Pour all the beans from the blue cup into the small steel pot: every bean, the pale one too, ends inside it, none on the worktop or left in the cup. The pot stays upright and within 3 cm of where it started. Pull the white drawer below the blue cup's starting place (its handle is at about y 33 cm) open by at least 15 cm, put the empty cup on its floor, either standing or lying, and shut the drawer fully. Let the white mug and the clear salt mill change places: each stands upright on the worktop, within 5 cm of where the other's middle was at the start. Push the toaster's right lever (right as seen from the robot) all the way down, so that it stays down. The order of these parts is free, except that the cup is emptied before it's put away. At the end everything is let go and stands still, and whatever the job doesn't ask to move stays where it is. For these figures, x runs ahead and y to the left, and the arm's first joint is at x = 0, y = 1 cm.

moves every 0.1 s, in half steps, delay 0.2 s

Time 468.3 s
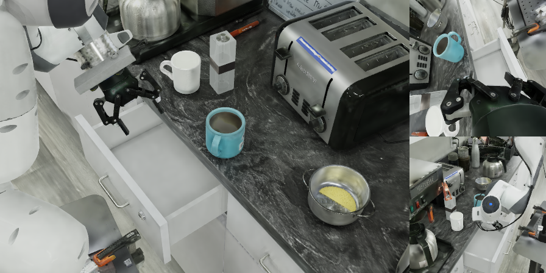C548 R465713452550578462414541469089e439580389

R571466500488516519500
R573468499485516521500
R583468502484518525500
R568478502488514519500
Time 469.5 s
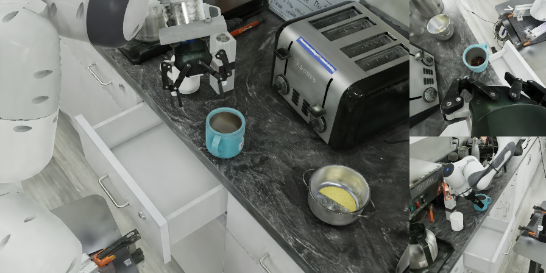C548 R496700454519581445402512484089e453587392

R535488500492510514500
R532490497493508510500
R528492496495508511500
R525492495495508509500
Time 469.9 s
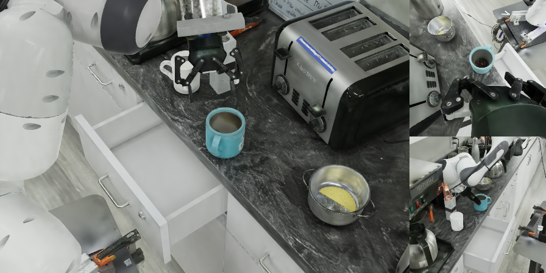C548 R501699455512580442401506487089e457590394

R525490495495508509500
R525490493495508509500
R521492494495506509500
R517494493496504507500
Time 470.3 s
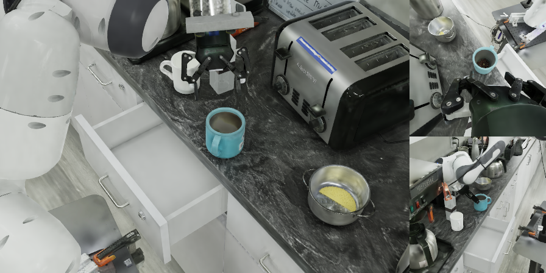C548 R504698455509580441401503489089e459592395

R512496493496504505500
R509496492496504505500
R507494492496504505500
R507494490496504505500
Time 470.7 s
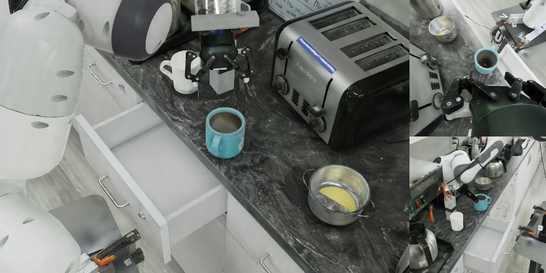C548 R506698456508580440401502490089e460593396

R507496492
R506498495
R503500497
hold
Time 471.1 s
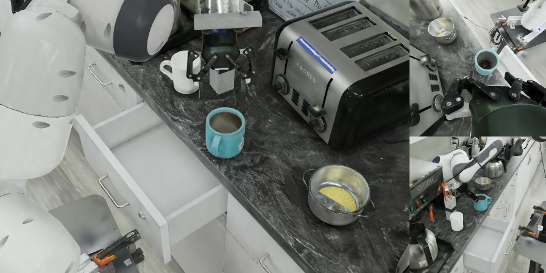C548 R506697455505579439400500491089e460594396

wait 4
R500514479
R502528459
R504540439
R505548426
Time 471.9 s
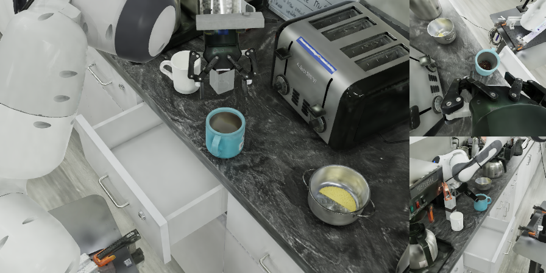C548 R507698454504579438400499492089e461594396

R505542428
R504532432504498495500
R503522440504496493500
R502516446504496493500
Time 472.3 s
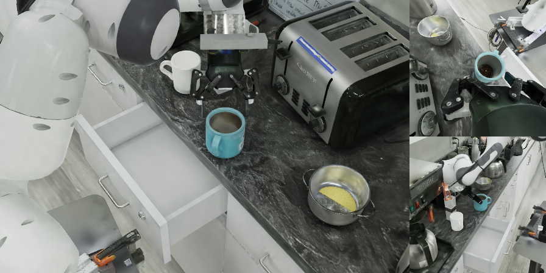C548 R507705446502578437400497494089e462594394

R502506459504494493500
R503500470504494493500
R504496478504494493500
R505494483504494493500
